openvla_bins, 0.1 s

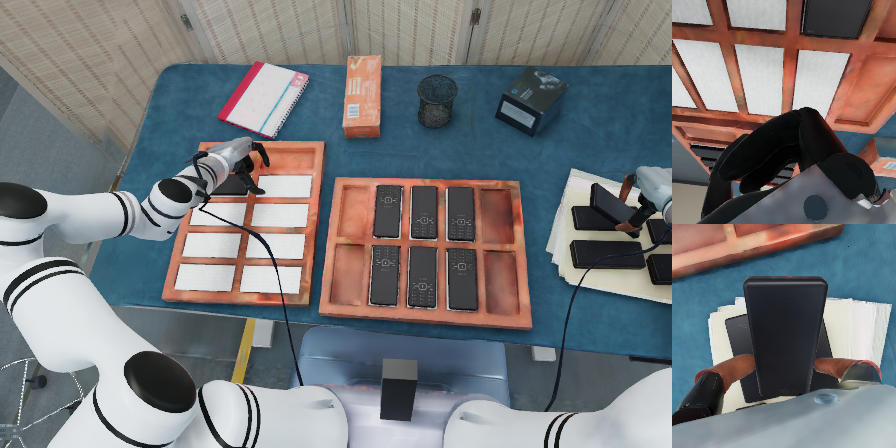R 537 -20 815, -20 40 89, 32 -83 45, 54, tips -6 85 130, -14 134 147, -18 83 83, -33 84 73, -48 86 62. L -155 -100 932, 63 43 65, 5 -85 52, 66, tips 12 82 131, 27 137 147, 33 80 94, 46 78 77, 62 74 66. Camera 889, -12 -44 -89

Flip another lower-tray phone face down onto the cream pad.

140 128 128 126 136 121 81 128 128 128 128 128 128 128 128 128 128 128 128 128 128 128 118 127 133 129 121 132 186 128 128 128 128 128 128 128 128 128 128 128 128 128 128 128
